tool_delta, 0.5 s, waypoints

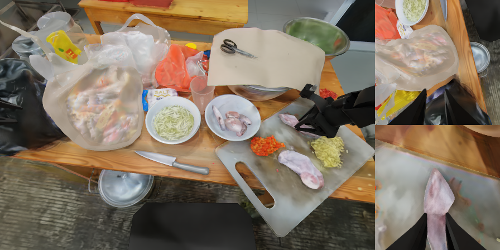R 347 442 256, -29 93 25, 66 0 76, 22. L -325 256 172, 41 85 33, -37 49 -79, 24. Base. Camera 467, 0 87 50, 100 0 0

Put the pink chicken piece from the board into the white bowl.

R512506484499500498495 L500500500500500500501 B500500500
